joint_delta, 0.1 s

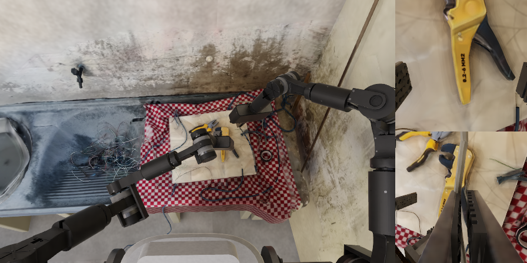R joints 18 84 -49 -67 144 45 19, 574 -182 254, 7 28 -96, 26 -93 -26, 5. L joints -123 -114 154 -77 -15 89 -65, 507 -106 168, 22 -31 -92, -14 -95 28, 79. Camera 28 -23 1285, 45 1 -89, -2 -100 -2

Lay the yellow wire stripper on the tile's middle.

R500500500500500500500496 L489511511485486506488501
